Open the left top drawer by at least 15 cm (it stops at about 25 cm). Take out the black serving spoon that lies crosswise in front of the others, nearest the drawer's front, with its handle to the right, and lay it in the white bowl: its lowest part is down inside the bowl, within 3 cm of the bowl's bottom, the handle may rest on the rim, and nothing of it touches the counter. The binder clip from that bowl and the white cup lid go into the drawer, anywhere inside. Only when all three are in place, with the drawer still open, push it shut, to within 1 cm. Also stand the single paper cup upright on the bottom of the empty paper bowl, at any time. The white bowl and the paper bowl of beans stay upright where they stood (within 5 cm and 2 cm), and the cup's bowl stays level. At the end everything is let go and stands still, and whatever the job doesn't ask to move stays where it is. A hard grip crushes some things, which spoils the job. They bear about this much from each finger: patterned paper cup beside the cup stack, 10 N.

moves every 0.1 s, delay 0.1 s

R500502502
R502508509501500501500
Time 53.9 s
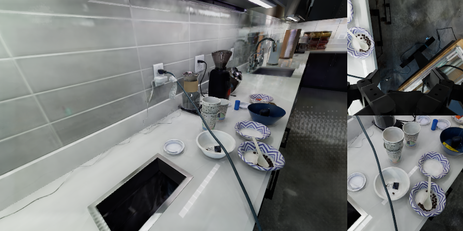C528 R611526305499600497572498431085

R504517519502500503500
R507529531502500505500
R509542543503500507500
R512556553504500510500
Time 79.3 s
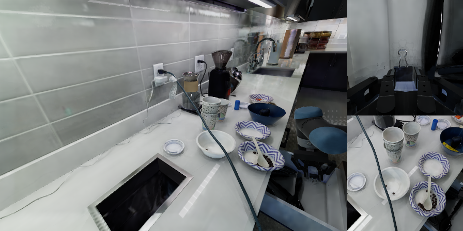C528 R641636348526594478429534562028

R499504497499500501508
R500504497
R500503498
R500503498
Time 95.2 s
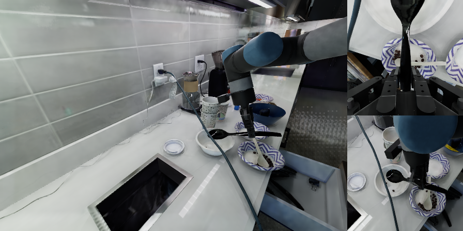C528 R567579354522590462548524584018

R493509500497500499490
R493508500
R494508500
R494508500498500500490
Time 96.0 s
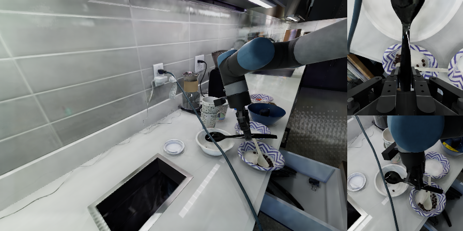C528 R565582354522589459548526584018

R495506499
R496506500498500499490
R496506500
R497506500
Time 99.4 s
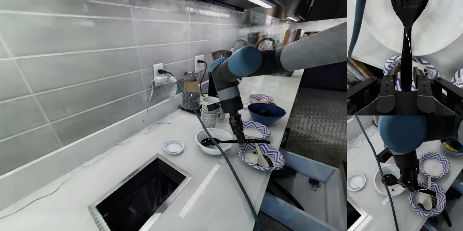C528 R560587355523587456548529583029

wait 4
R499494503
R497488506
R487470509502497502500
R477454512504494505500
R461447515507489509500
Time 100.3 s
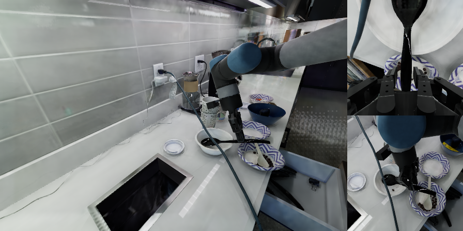C528 R559584356523587457548529583029

R448443519509486513500
R438443521512483516500
R431444523513481517500
R446457517510485514500
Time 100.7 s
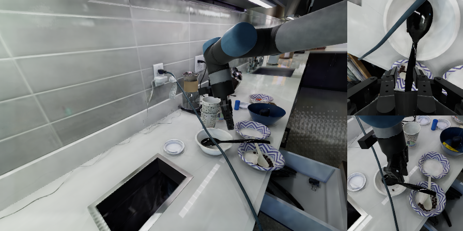C528 R550573360520591463538527588029

R449461516510486513500
R453465515509487512500
R459469513508489510500
R464472512508490509500
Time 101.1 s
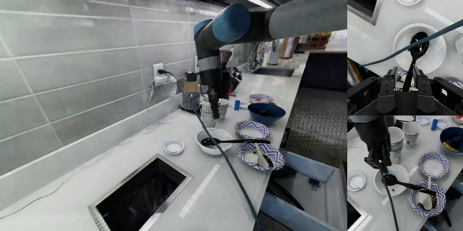C528 R535562365512596474522523595029

R475480508505493506500
R484488505504495504500
R491493503502497502500
R495497502
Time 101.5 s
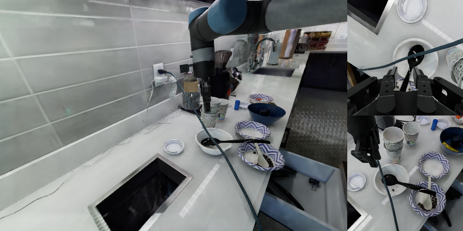C528 R528557367508598480514519597029

R498498501
hold
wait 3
R480521512501499502500
R436569531504495505500
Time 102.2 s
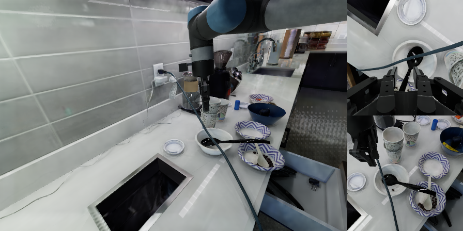C528 R527557367507598481513518597029

R392619544507491509500
R401609538506492508500
R424585527504494506500
R434576517503494505500
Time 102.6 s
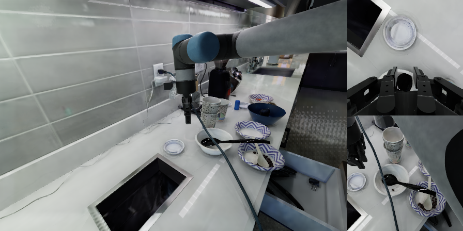C528 R508577376503599485507515599029

R457551510502496504500
R470536506502497503500
R483521503
R492511501
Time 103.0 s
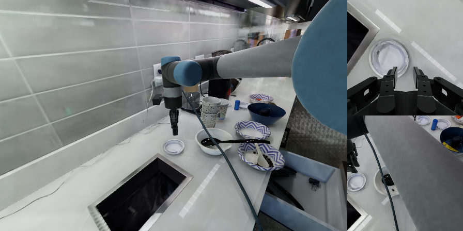C528 R496590379500599488502512599029

R496506500
R499504499
R500503499
R501502499
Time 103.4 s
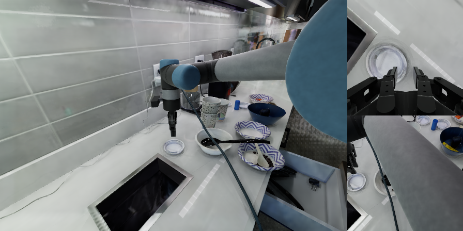C528 R495592380499599488502512599029

hold
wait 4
R500505499
R500511499
R500516499
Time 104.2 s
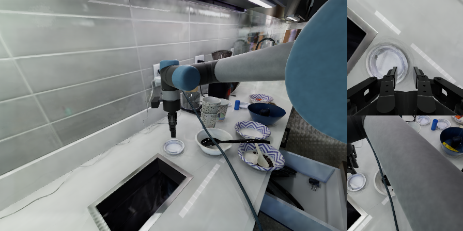C528 R495593379499599488502512599029

R500519499
R499520499
R499518499
R499515499
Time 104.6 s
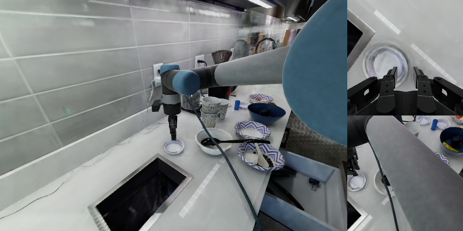C528 R495597379499599488502512599029

R499512499
R499509499
R499507499500500500472
R499504499500500500472
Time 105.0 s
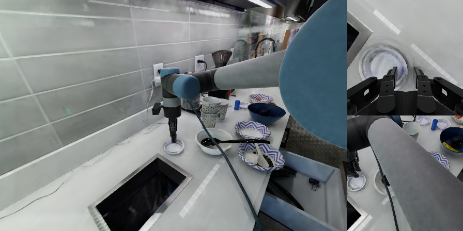C528 R495600379499599488502512599029

R499503500500500500472
hold
R499501500500500500483
R499501500500500500490
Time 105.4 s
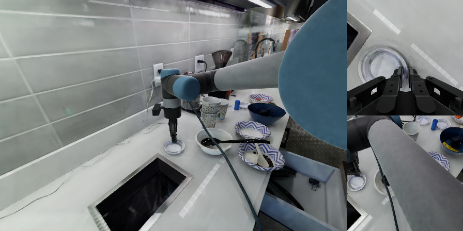C528 R495601379500599488502512599010

R499500500500500500490
R499500500500500500490
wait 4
R499496500
R499492500
R499485500
R499478500
R499460501
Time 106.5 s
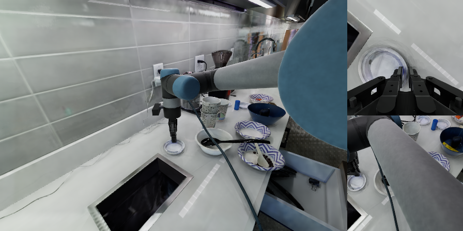C528 R495600378500599487502513599010

R500444501
R502443501
R504446500
R514448498
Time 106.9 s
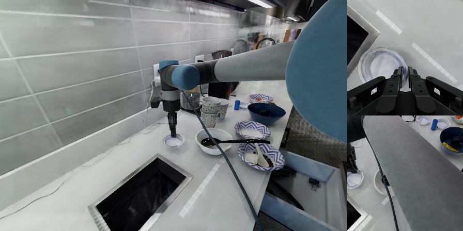C528 R495592378500599487502513599010

R523449497
R539444493
R553439490501499500490
R565437486501497500490
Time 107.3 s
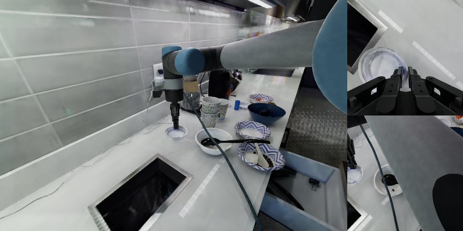C528 R500580377500599487502513599010

R554450488
R559451485501497500490
R563451483501496500490
R571447481501496500490
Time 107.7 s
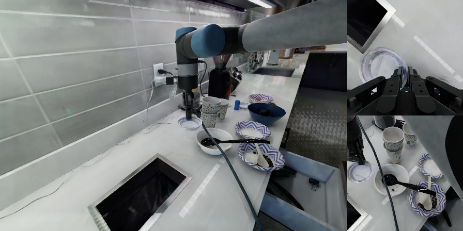C528 R513568374500599487500513599010

R558457485500496500490
R562455483500496500490
R565453482500496500490
R572449480501495500490
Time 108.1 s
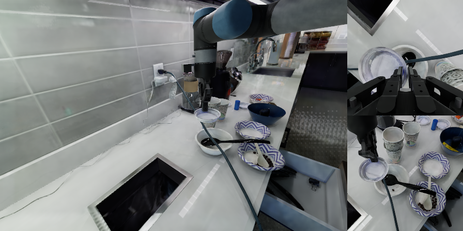C528 R526558371501599487497513599010

R558458484501496500490
R562456483501496500490
R565454482501496500490
R572449480501495500490
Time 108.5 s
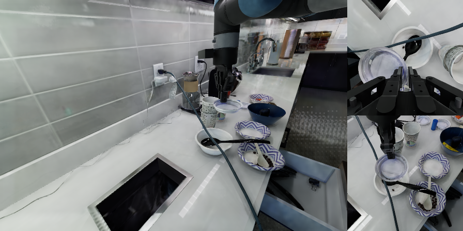C528 R543547366501599487493513599010

R558458484500496500490
R561456483500496500490
R564454482500496500490
R564455482501496500490
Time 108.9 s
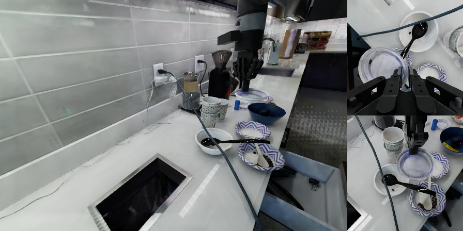C528 R558537362502599487489513599010

R562455482501496500490
R552462485501497500490
R542468487
R529477491
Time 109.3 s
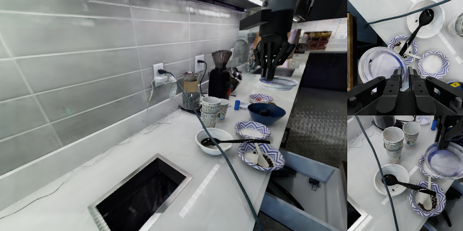C528 R573528358502599487486513598010

R518483494
R510488497
R506491498
R503493499
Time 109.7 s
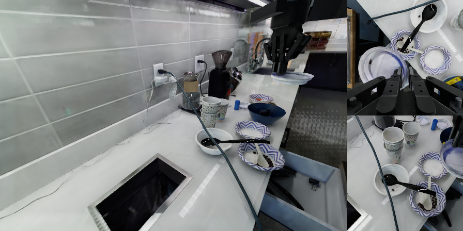C528 R578525357502599487485513598010

R502494499
R502495499
R501496499
R500498499
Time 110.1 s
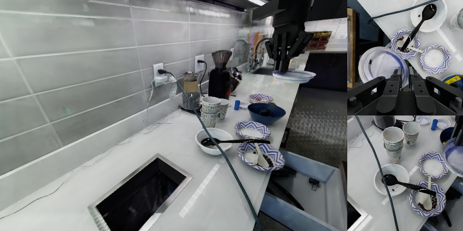C528 R578523357502599487485513598010

hold
hold
hold
hold
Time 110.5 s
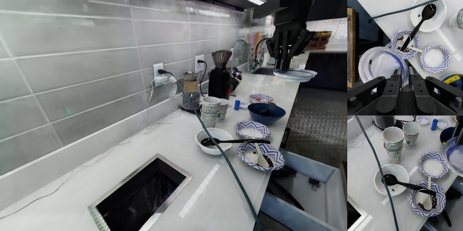C528 R579523356502599488485512598010

hold
R501505503
R507517508
R515535516
R525559524
R536582530
R546604532
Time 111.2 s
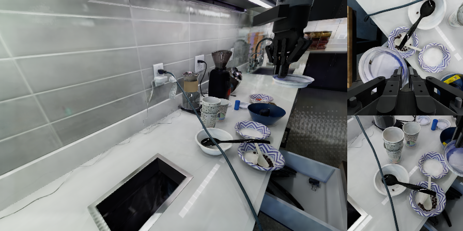C528 R581529360502599488485512598010

R555623528
R545600520
R549610512
R553618503
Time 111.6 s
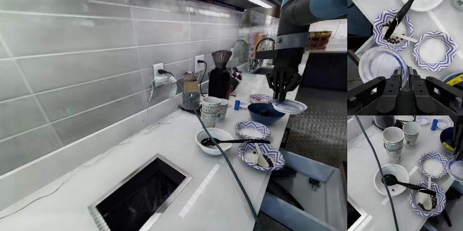C528 R593554367502599488485512598010

R542596500
R547607491
R549613480
R539591481
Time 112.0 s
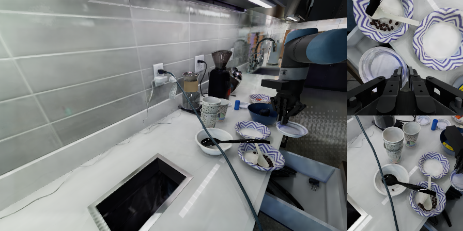C528 R604579367502599488485512598010

R540596471
R539596463
R538598454
R535594449
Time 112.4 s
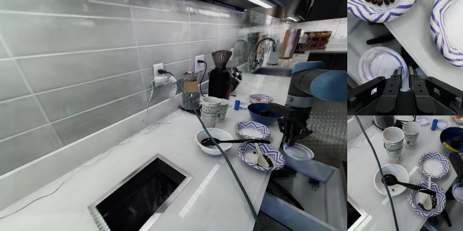C528 R613599362502599488485512598010

R529583449
R522568454
R515549464
R509532475
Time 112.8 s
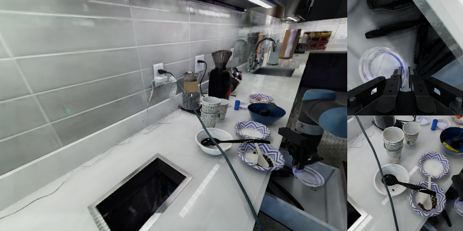C528 R621622350502599488485512598010

R505519484
R503511491
R501507495
R501505497
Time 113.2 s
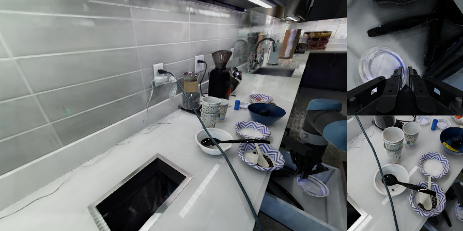C528 R623627345502599488485512598010

R500503498
R500502499
hold
hold
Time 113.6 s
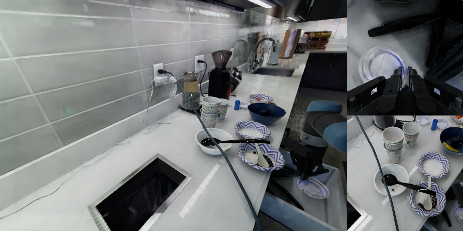C528 R623629345502599488485512598010

hold
R500505501
R500511501
R500512501
R500514500
R500514500
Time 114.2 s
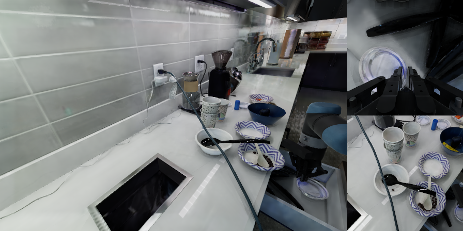C528 R623631345502599488485513598010

R500513500
R500511500
R500508500500499500518
R500505500500499500518
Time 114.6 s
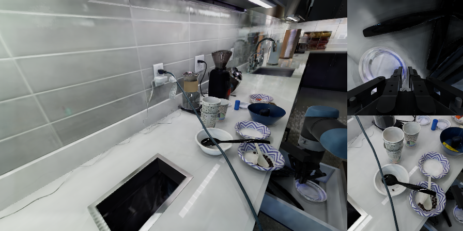C528 R623634345502599488485513598010

R500503500500499500518
R500501500500500500518
R500500500500500500511
hold
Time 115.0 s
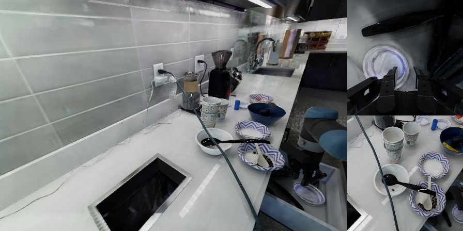C528 R623635345502599488485513598028

hold
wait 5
R501481499501501501500
R502463497
R507450490503506505500
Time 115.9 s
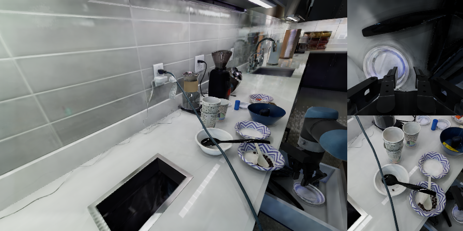C528 R623634344502599488485513598028

R511444484504510509500
R517447476506515513500
R521452470507519516500
R523458466509521518500
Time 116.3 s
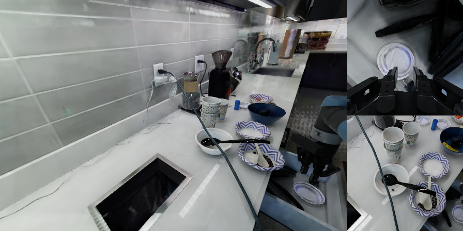C528 R625622341495599490492509599028

R525461464509522519500
R525464463510523520500
R526465462510523520500
R525466463509523519500
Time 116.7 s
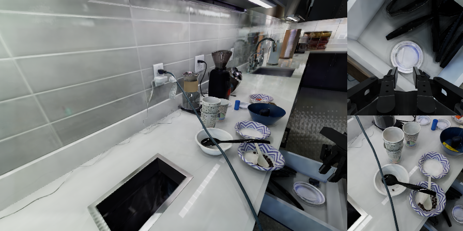C528 R631612332478598500509502600028

R525467464509522519500
R522471469508519516500
R519475474507516514500
R513482483505511510500
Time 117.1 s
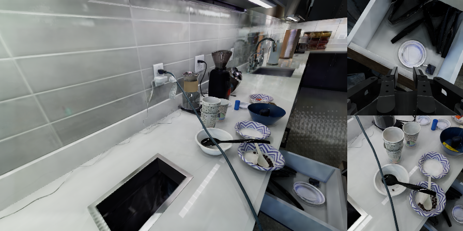C528 R637605324464593512527498596028

R508488489503507506500
R504493495502504503500
R502496498
R501498499
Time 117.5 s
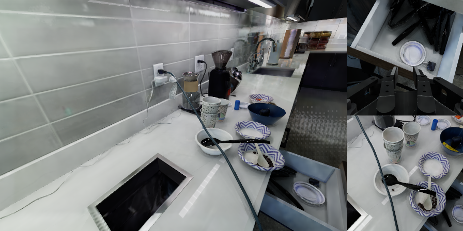C528 R640601320460590518534497594028

hold
hold
hold
hold
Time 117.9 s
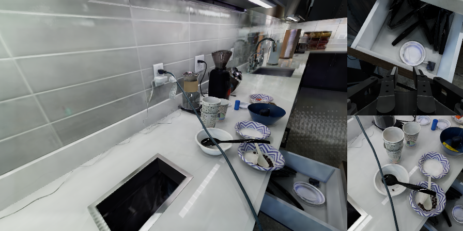C528 R640601320459589519535497594028

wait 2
R501506499501503503500
R503511498502506505500
R504516497503509507500
R505518496503509508500
R506520496504510509500
R506521495504511509500
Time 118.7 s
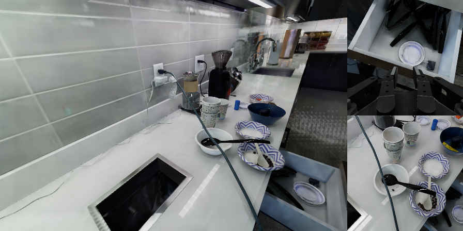C528 R641604319456587523541496591028

R506522495504511510500
R506520495504511509500
R506521495504511510500
R506521495504511510500
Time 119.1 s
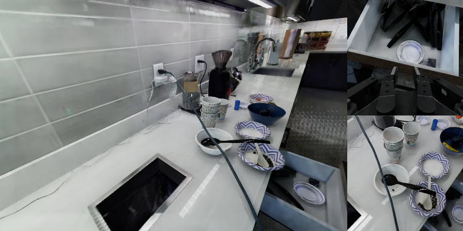C528 R642609318452583530549496587028

R506522495504511510500
R506520496504510509500
R505521496504511509500
R504522497504511510500
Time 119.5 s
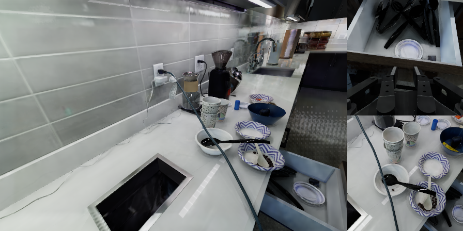C528 R644613317449577537557498582028

R503519498504509508500
R497516502503508507500
R492513506502506505500
R490510508501504504500
